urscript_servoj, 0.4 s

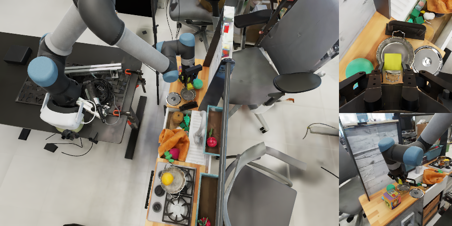R joints -163 -42 93 -147 -109 69, 635 244 212, 17 -29 -94, -80 -59 4, 28. Camera 638 -343 1190, -7 36 -93, 98 20 0
servoj([-2.8530, -0.7244, 1.6312, -2.5583, -1.9060, 1.2029])
rq_move(172)

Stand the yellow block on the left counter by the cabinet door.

servoj([-2.7923, -0.8141, 1.6482, -2.5114, -1.8994, 1.1258])
rq_move(254)
